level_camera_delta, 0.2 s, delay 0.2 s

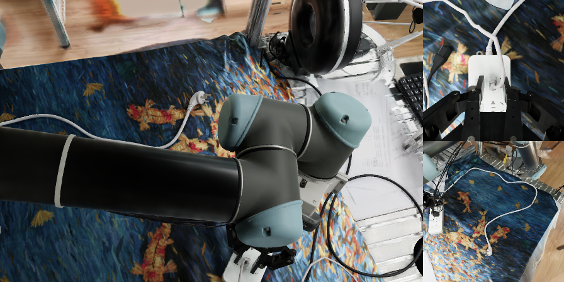R 130 758 121, -19 92 -34, -89 -1 46, 31. Camera 809, 7 89 45, 100 -8 0

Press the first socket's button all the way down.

R500505497503499506505
